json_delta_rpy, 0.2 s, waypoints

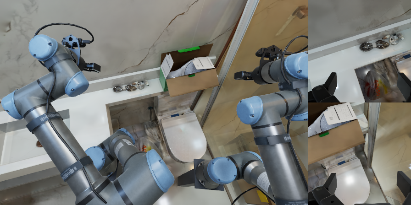R 376 -376 446, 51 -2 -86, -2 -100 1, 87. L 372 362 425, 46 -3 -89, 1 -100 3, 88. Camera -113 24 1046, 48 2 -88, 8 -100 2

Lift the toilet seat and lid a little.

{"left": {"position": {"x": 41.4, "y": -16.9, "z": -70.0}, "rotation": {"roll": -2.2, "pitch": 2.9, "yaw": -10.4}}}
